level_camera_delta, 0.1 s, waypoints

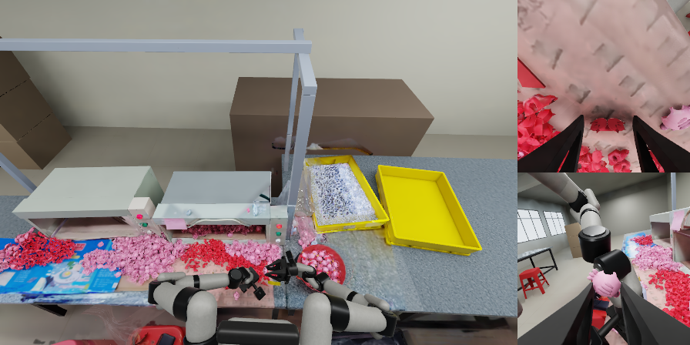R 26 1038 405, -98 -17 -14, -17 18 97, 27. L -67 1241 421, -4 100 4, -75 -1 -66, 51. Camera 1255, -1 72 70, 100 1 0

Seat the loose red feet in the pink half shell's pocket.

R501499500500500500496 L501501496500500500501
